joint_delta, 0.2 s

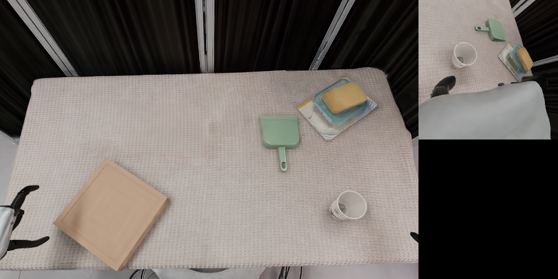R joints -3 -66 6 -87 -89 89 -3, 319 -446 218, 61 40 -68, 79 -25 56, 105, tips 7 64 142, 5 159 145, -7 86 89, -22 89 75, -39 89 66. L joints -5 -69 0 -86 91 86 -3, 323 399 170, 45 -39 -80, 89 21 40, 105, tips -32 63 141, -30 159 143, -5 80 81, 14 85 86, 29 89 67. Camera 212 4 871, 39 1 -92, 0 -100 -1

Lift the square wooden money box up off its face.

R521524487469477481471500 L491513505506502486482500
